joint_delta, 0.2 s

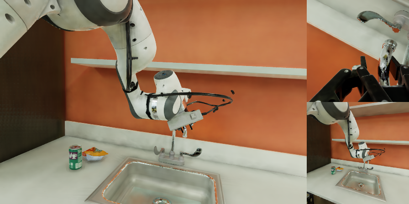R joints -24 37 2 -104 -12 184 -36, 753 -287 205, 63 -24 -74, -21 86 -46, 37. Camera -81 -359 459, 95 28 -16, 29 -96 6

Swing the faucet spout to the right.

R486545513568478482463499
